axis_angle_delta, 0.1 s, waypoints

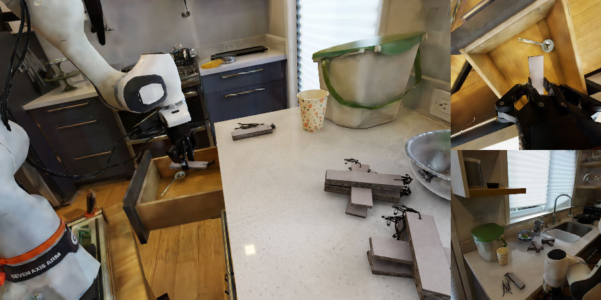R 383 162 -40, 1 0 -100, 77 64 1, 36. Camera 241 -516 369, 33 80 -49, 87 -46 -17

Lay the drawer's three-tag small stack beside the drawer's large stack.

position: -0.3 -0.3 0.5; rotation: -0.38 0.27 0.88 0.9; gripper: 0.0
